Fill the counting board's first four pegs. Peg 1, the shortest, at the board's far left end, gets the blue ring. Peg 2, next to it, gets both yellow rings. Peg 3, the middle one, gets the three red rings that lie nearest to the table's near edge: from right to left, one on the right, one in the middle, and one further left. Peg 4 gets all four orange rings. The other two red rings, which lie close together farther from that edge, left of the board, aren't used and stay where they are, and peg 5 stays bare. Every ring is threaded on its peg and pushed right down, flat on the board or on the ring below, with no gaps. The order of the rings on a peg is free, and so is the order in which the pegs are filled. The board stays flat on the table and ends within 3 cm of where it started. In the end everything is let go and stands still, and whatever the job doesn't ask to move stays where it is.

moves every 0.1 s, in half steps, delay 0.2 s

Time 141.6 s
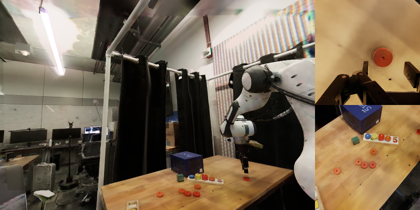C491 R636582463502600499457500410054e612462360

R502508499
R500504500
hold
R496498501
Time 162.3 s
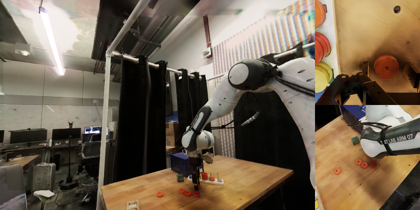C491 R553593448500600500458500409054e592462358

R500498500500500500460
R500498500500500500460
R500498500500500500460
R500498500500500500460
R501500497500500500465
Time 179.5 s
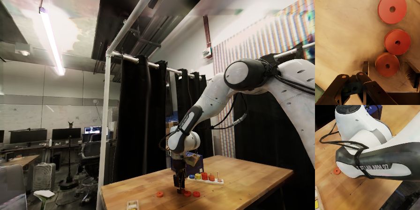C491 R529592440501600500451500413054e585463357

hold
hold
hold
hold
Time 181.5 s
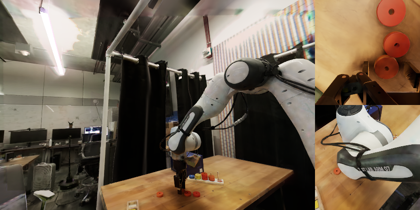C491 R529593439501600500451500413054e585463357

R500500500498500501460
R500500500498500501460
R500502500498500501465
R500502500498500501465
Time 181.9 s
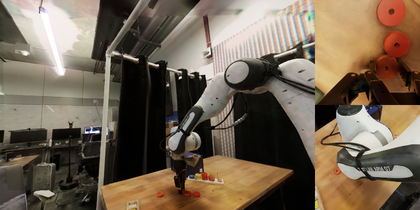C491 R529593439501600500451500413035e585463357

R500502500498500501465
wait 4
R500486500
R500470500
R515436508501498502490
R528404516501496502490
R552408526501494502490
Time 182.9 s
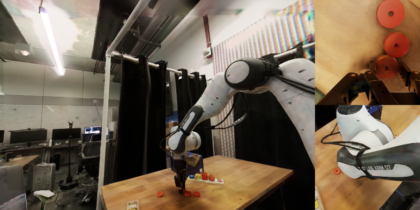C491 R530592439501600499451500413035e586462356

R571424532501494502490
R582448535501494502490
R562472524
R562486524501494502490
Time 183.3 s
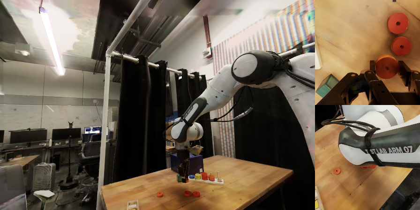C491 R537580443501600499452500412035e590459352

R564494524501494502490
R574494529501492502490
R562494523
R566492523
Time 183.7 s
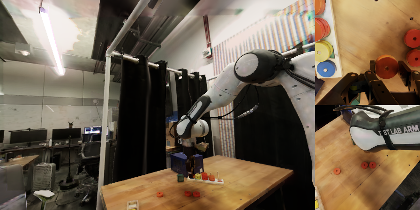C491 R548577448500600499453500412035e593458351

R569492525500494500490
R577490530500494500490
R562490524
R562490529503494501490
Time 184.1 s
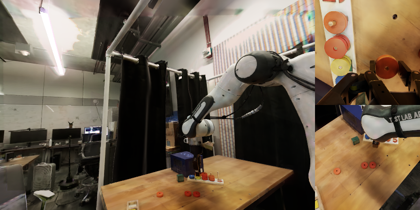C491 R559577452501600499455499411035e595458352

R558490530503494501490
R556490531503494501490
R544490528
R538494526
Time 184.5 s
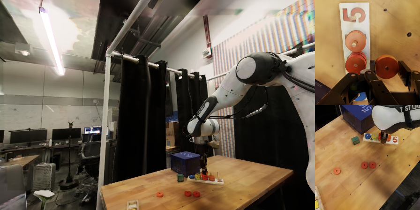C491 R570577455501600499457500410035e598458353

R529496525
R522498522
R520500523501496502490
R515502522
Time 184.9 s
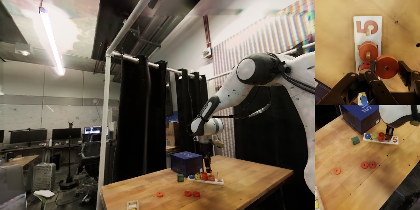C491 R577576458501600500457500410035e599458353

R513502521
R509506522
R508510525
R508514525
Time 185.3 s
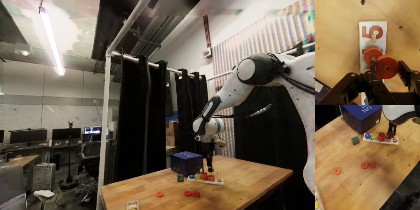C491 R580575459501600500458500409035e600458353

R505512523
R501510523
R498508520
R495506518
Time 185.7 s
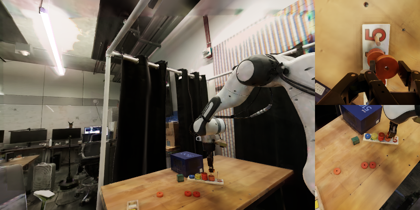C491 R581576460501600499458500409035e600458354

R497504518
R497504518
R497504516
R497504511
R498504507
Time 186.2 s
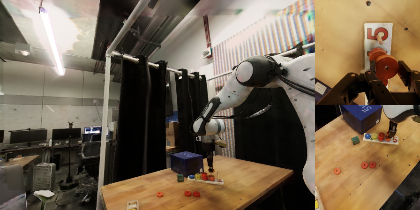C491 R581577461500600500458500409035e600459355

hold
hold
hold
hold
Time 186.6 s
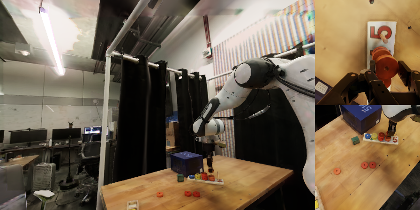C491 R581577462500600500459500409035e600460357

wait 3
R500504500
R501508504
R501510504
R501510504
R499510504
R499508504
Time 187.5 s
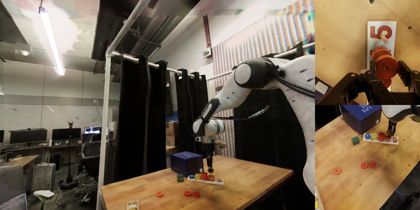C491 R581578462500600499459500409035e600460357

R500506506
R499506504
R501504504
hold
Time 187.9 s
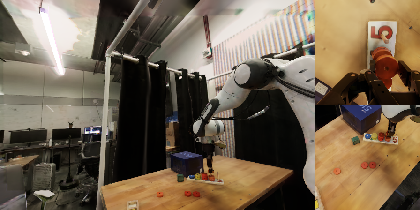C491 R581578463500600500459500409035e599460357

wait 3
R500500500
R500504500
R500508500
R500512500
R499516498
R501520496
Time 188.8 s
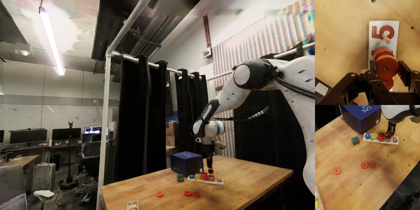C491 R581579463500600500459500409035e599460358

R500518494
R500518494
R500520494
R500516494
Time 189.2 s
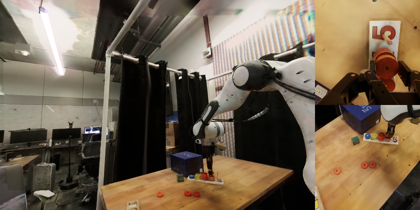C491 R581581463500600500459500409035e599461359

R500512492
R500508492
R500504492
R500502492
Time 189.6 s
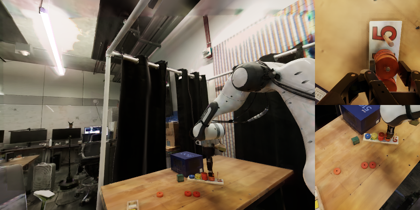C491 R581583464500600500459500409035e599462360

R500502492
R500502492
R500502492
R500500492
R500498494
R500498494
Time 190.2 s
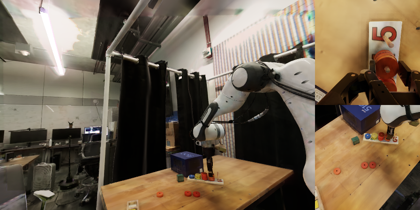C491 R581584464500600500459500409035e599462360

R500498494
R500498494
R500498494
R499498496
hold
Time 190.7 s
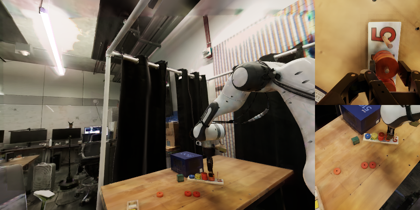C491 R581584463500600500459500409035e599461360

hold
hold
hold
R500498500500500500519
R500498500500500500519
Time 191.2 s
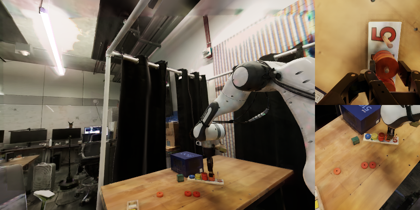C491 R581584463500600500459500409035e599461359

R500498500500500500519
R501498502500500500512
hold
hold
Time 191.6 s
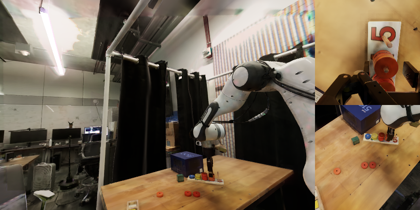C491 R581584462500600500459500409053e599461359

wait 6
R500484500
R500468500
R467446489
R438430477
R413444469
